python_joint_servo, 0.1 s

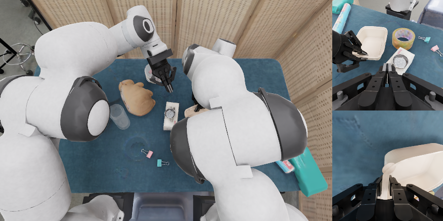R joints 43 40 -40 -110 40 104 -1, 480 -140 53, -48 22 -85, -81 -48 34, 9. L joints -4 40 -10 -86 -28 89 97, 519 -3 164, -63 -43 -65, -55 83 -1, 1. Camera 139 -8 856, 37 2 -93, 5 -100 0
right.servo_j([0.748, 0.692, -0.699, -1.924, 0.698, 1.823, -0.017])
right.gripper.move(0.009)
left.servo_j([-0.072, 0.691, -0.174, -1.507, -0.489, 1.550, 1.685])
left.gripper.move(0.001)

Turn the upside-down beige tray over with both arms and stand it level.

right.servo_j([0.727, 0.749, -0.700, -1.870, 0.682, 1.779, 0.010])
right.gripper.move(0.000)
left.servo_j([-0.056, 0.516, -0.151, -1.747, -0.477, 1.648, 1.710])
left.gripper.move(0.042)
